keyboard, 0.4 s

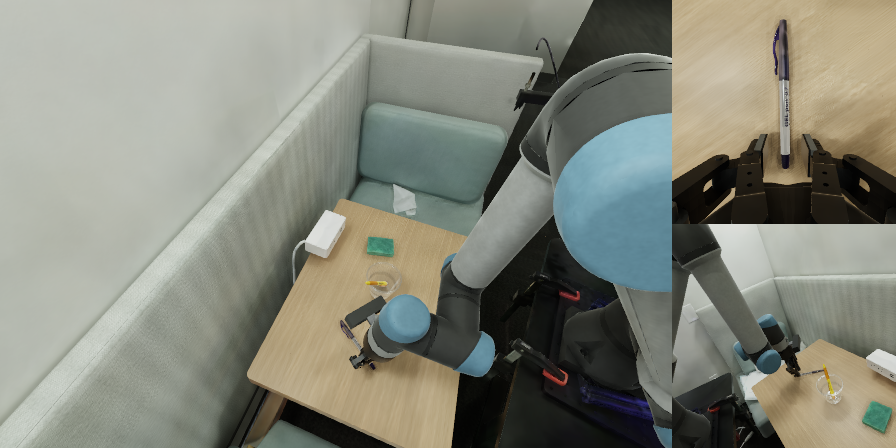R 123 782 268, -7 99 12, 84 0 54, 31. Camera 817, 4 75 65, 100 -6 0

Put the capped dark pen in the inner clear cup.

> f4
